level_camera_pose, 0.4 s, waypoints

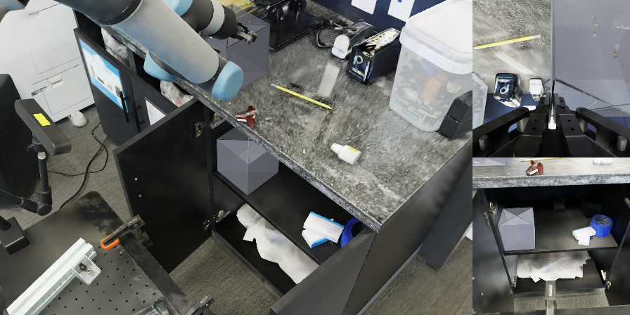R 34 618 987, 58 62 53, -67 -1 74, 3. Camera 1179, 0 74 68, 100 0 0
R509655497558562553433499574003

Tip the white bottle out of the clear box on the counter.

R509656497558562553433499574000
